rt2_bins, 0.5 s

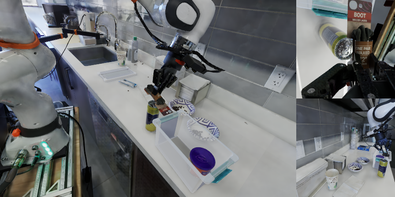R 432 -77 210, -42 -4 -91, -86 -31 41, 20. Camera 188 -511 514, 36 74 -56, 92 -38 9

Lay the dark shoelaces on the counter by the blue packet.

0 119 184 127 108 124 126 255
